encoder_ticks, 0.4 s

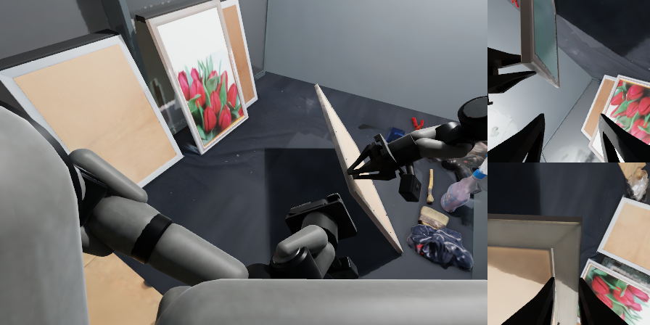R joints -32 67 -33 -98 -63 -68 -2, 444 -204 306, 7 70 -71, 2 72 70, 20. L joints -49 26 -113 -123 -121 56 -75, 344 -101 326, 83 -34 -44, 2 81 -59, 47. Torso joints 14. Base. Camera 64 60 734, 69 0 -72, 0 -100 0
1686,2812,1668,933,1333,1278,2024,20,1495,2343,760,652,669,2683,1192,47,14,0,0,2048

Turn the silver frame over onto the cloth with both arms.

1697,2814,1692,943,1307,1254,2066,0,1547,2220,768,763,658,2697,1146,48,14,0,0,2048
